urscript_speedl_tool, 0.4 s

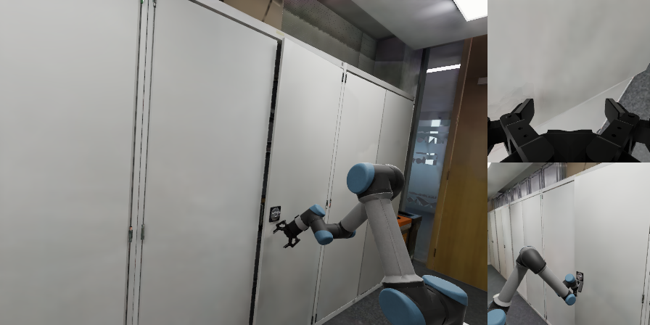R 251 535 1281, -58 74 34, 63 67 -39, 85. Camera 644, 1 9 100, 100 -9 0

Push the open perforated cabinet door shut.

speedl(in_tool([0.004, -0.012, 0.011, 0.00, 0.01, 0.01]), a=5)
rq_move(0)
